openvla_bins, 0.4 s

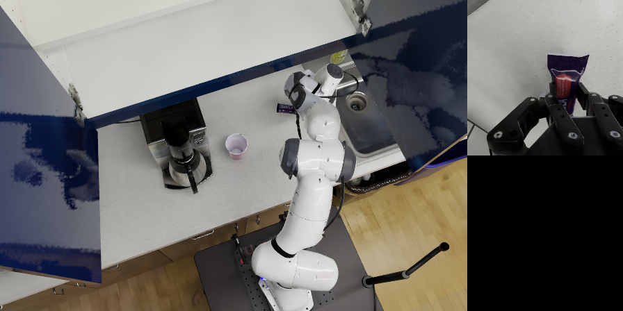R 270 -202 1798, -26 29 92, -13 93 -34, 34. Camera 1693, 0 -34 -94

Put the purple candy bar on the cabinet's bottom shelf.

118 134 68 137 131 130 0
